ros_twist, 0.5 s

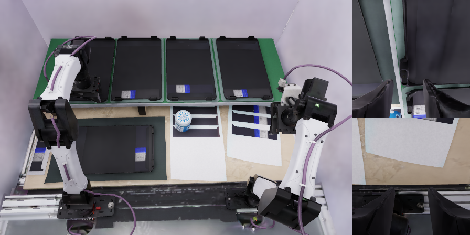R 179 -370 223, 43 -1 -90, -2 -100 0, 41. L 403 278 132, 4 9 -99, 100 -4 4, 37. Camera -180 19 963, 49 -6 -87, -6 -100 3

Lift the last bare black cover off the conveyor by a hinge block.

right_twist: {linear: {x: 0.000, y: 0.000, z: 0.000}, angular: {x: 0.00, y: 0.00, z: 0.00}}
right_gripper: {position: 0.040}
left_twist: {linear: {x: 0.000, y: -0.001, z: -0.002}, angular: {x: 0.00, y: 0.01, z: 0.00}}
left_gripper: {position: 0.036}
